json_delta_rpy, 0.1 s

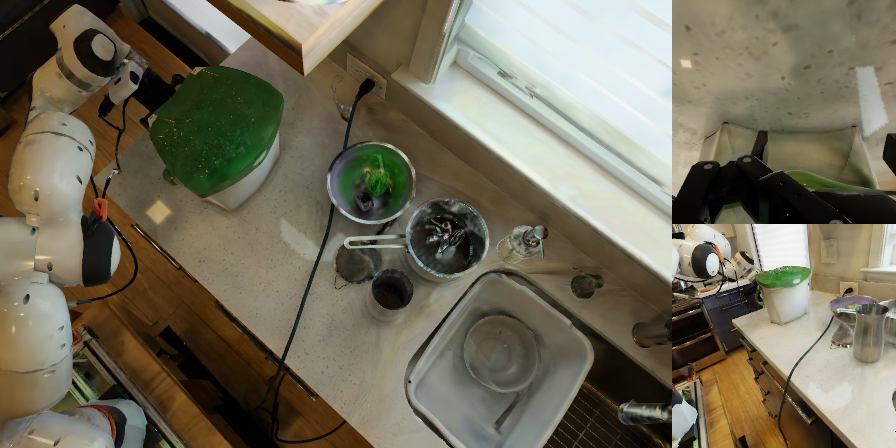R 592 365 46, 19 -62 -76, 97 25 4, 83. Camera 413 -283 1130, 22 21 -95, 70 -71 0

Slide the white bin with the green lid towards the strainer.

{"arm": {"position": {"x": 0.0, "y": -6.8, "z": -0.3}, "rotation": {"roll": -0.3, "pitch": 0.0, "yaw": -0.1}}}
